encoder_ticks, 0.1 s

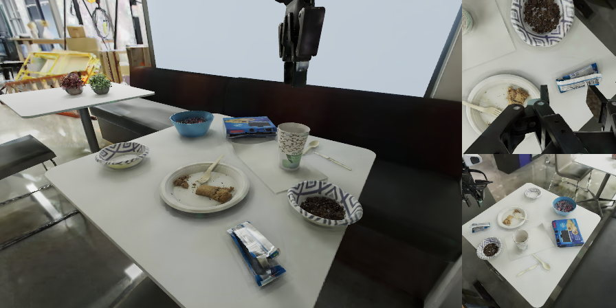R joints 10 -7 1 -142 4 132 -33, 429 95 286, -9 3 -100, -65 75 8, 46. Camera 268 471 345, 55 -70 -45, -79 -62 0
2165,1970,2060,429,2088,3547,1675,46

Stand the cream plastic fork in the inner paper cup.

2157,2056,2047,483,2065,3580,1581,46
